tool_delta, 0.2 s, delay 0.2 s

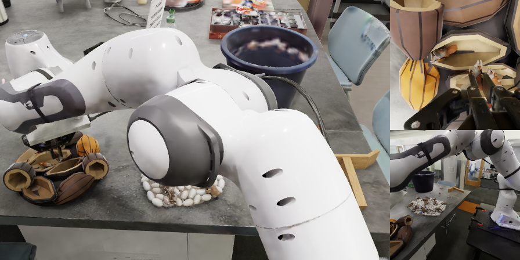R -360 647 659, -9 99 6, -84 -4 -53, 15. Camera 717, 1 65 76, 100 -1 0

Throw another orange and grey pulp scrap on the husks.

R486500495500496500521
